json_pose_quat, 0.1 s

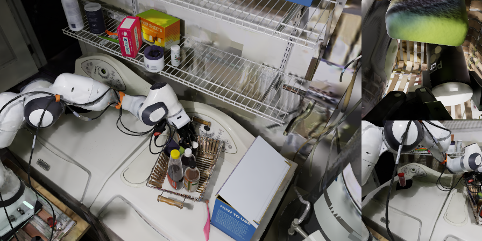R 607 -514 105, 2 -49 -87, 95 29 -14, 42. Camera -51 -902 1210, 52 36 -77, 57 -82 0
{"arm": {"position": [0.607, -0.514, 0.105], "rotation": [0.158, 0.560, 0.788, -0.200], "gripper": 0.042}}

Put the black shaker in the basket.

{"arm": {"position": [0.611, -0.518, 0.097], "rotation": [0.162, 0.553, 0.789, -0.214], "gripper": 0.001}}
